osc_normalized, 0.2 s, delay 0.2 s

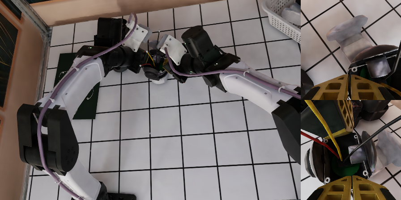R 421 121 107, 35 74 -57, 91 -42 0, 0. L 447 200 110, 48 -31 -82, -52 -85 2, 0. Camera -10 -20 877, 36 22 -91, 8 -98 -20

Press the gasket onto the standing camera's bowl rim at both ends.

[0.000, 0.000, 0.000, 0.000, 0.007, 0.001, 1.00, 0.000, 0.000, 0.000, 0.003, 0.007, 0.000, 1.00]
